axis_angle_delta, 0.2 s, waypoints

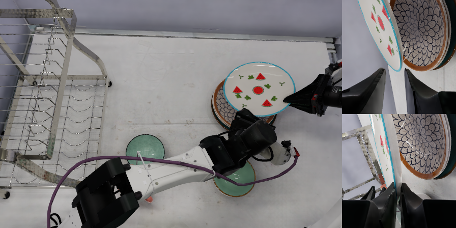R 416 -313 145, 44 73 -53, -29 -44 -85, 6. L 351 -178 157, 70 -49 -52, -53 12 -84, 28. Camera -9 25 908, 43 0 -90, 3 -100 1

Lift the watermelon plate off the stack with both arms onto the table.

right position: 0.0 -0.1 0.0; rotation: -0.71 0.26 -0.65 0.2; gripper: 0.0
left position: 2.8 -1.5 -2.8; rotation: -0.86 0.51 -0.03 3.4; gripper: 2.7
